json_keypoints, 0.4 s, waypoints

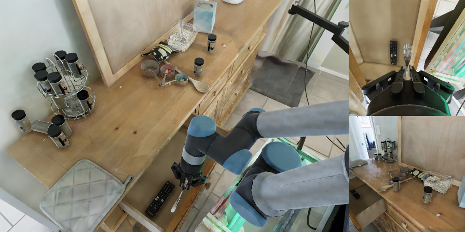R 203 208 228, -5 27 -96, -96 -29 -3, 11. Camera 3 480 1054, 42 -46 -78, -73 -68 0
{"arm": {"points": [208.2, 175.7, 343.2, 217.3, 212.1, 228.1, 187.8, 203.1, 227.1]}}

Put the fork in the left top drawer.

{"arm": {"points": [296.3, 54.3, 222.1, 312.5, 82.6, 106.2, 292.5, 79.4, 104.4]}}
